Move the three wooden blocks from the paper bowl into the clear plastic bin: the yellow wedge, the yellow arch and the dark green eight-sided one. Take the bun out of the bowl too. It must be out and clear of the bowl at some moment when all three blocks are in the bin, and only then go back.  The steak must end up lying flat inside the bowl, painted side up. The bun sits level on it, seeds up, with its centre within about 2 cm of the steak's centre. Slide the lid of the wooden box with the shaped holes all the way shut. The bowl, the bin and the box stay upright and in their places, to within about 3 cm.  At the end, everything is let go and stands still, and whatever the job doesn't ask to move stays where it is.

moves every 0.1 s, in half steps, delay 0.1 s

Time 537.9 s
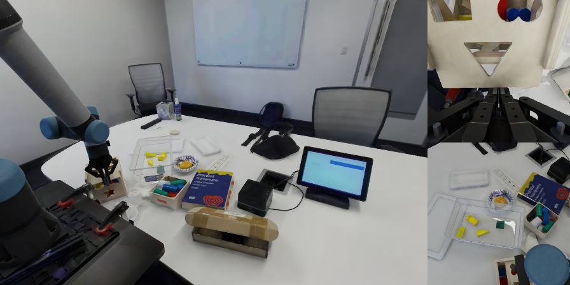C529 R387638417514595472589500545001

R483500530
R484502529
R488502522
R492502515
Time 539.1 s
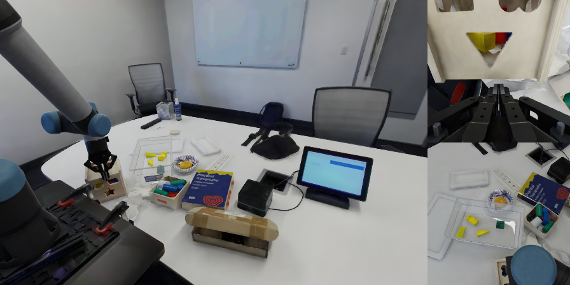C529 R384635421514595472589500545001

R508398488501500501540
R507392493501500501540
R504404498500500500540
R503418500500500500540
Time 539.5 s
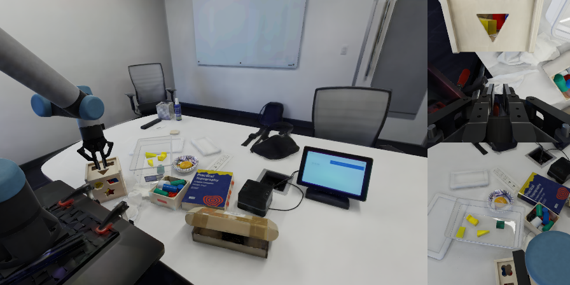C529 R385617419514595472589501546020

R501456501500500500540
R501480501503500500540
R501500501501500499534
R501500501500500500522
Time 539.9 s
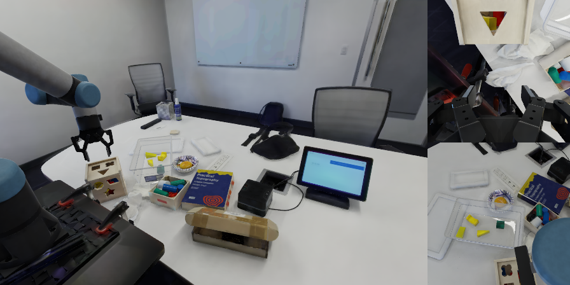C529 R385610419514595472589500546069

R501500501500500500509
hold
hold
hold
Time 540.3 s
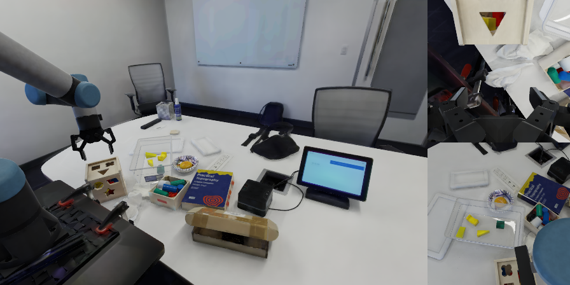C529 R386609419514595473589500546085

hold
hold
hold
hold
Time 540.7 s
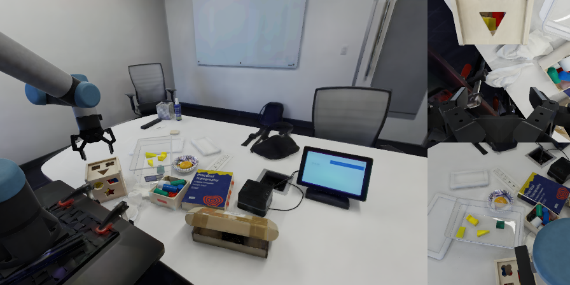C529 R386609419514595473589500546085

hold
hold
hold
hold
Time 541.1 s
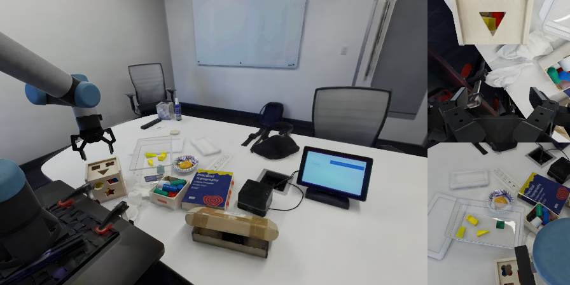C529 R386609419514595473589500546085

hold
hold
hold
hold
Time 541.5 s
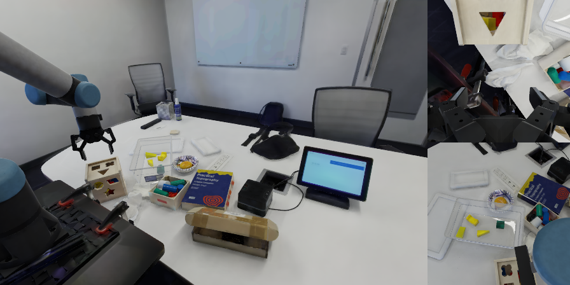C529 R386609419514595473589500546085

done
